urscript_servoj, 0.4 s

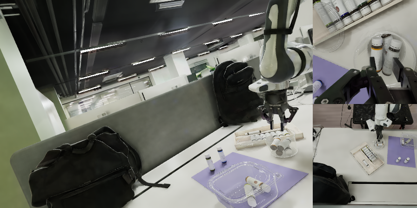R joints -45 15 27 -154 -2 179 -117, 449 -109 105, 23 3 -97, -96 -16 -23, 28. Camera 41 584 413, 89 -45 -5, -44 -82 -36
servoj([-0.7822, 0.2625, 0.4791, -2.6835, -0.0410, 3.1170, -2.0341])
rq_move(169)

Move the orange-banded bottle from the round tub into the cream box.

servoj([-0.6330, 0.4098, 0.3318, -2.6163, -0.0668, 3.2045, -2.0373])
